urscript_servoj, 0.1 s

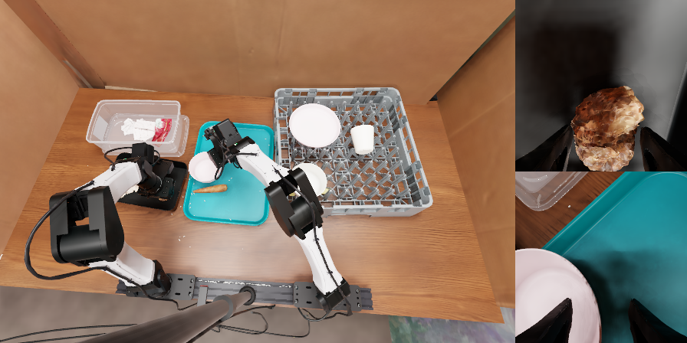R joints 37 137 106 -26 -14 -1, 447 136 51, 29 51 -81, 71 -68 -18, 40. L joints 12 103 55 -39 1 16, 300 308 23, 6 -1 -100, -8 -100 1, 51. Camera 35 -36 872, 40 2 -92, 6 -100 1
servoj([0.6431, 2.3915, 1.8480, -0.4615, -0.2366, -0.0230]) # right
rq_move(145) # right
servoj([0.2023, 1.7909, 0.9641, -0.6768, 0.0190, 0.2726]) # left
rq_move(115) # left

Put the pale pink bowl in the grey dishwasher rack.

servoj([0.6472, 2.3991, 1.8232, -0.4429, -0.2282, -0.0169]) # right
